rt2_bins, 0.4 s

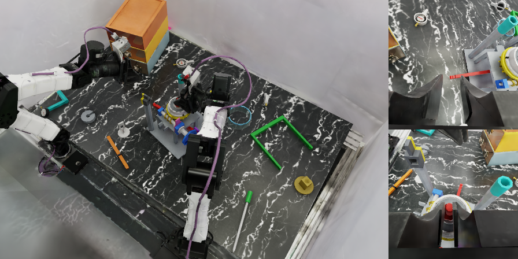R 356 35 185, -14 96 -26, 99 14 0, 14. L 358 228 174, 84 -38 -39, -29 -92 28, 30. Camera -167 -423 1105, 42 31 -85, 60 -80 1

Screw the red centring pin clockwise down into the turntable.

0 128 129 128 129 128 107 255 128 128 128 128 128 128 170
